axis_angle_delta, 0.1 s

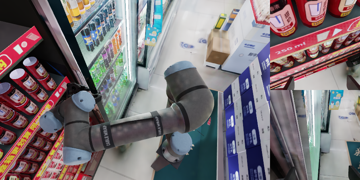R 522 -179 1297, 35 -74 -58, -90 -43 0, 87. L 368 364 1355, 48 1 -88, 1 -100 0, 88. Camera 76 3 1936, 35 -44 -83, -78 -63 0

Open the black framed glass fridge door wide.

right position: 0.0 -1.6 0.0; rotation: -0.15 -0.74 0.66 0.1
